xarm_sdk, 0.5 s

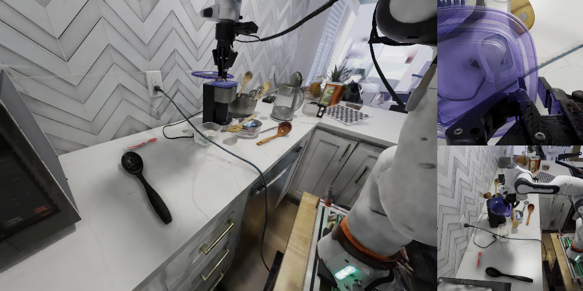R 589 -124 323, 0 1 -100, -94 35 0, 21. Camera 207 432 408, 48 -70 -53, -81 -59 6
arm.set_servo_cartesian([589.0, -124.1, 323.3, 180.0, 0.6, -110.2])
arm.set_gripper_position(202)

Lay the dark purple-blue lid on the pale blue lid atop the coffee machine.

arm.set_servo_cartesian([620.8, -202.9, 317.2, 180.0, 0.0, -110.6])
arm.set_gripper_position(0)
